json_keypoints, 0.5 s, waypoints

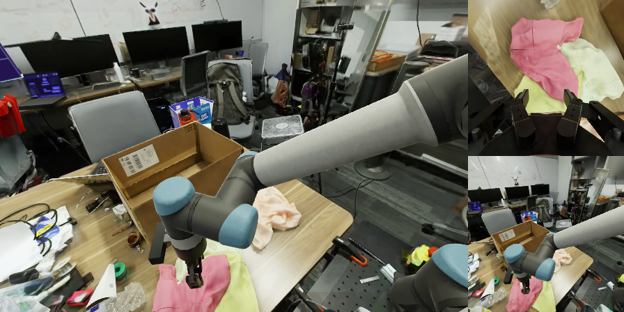R 519 250 172, -1 0 -100, 63 -77 -1, 60. Camera 258 402 738, 48 -65 -59, -83 -55 -7
{"arm": {"points": [519.9, 249.2, 291.7, 493.8, 280.5, 172.0, 544.6, 218.7, 171.4]}}

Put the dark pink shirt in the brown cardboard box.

{"arm": {"points": [549.2, 273.6, 175.5, 523.0, 304.6, 55.7, 573.6, 242.6, 55.3]}}
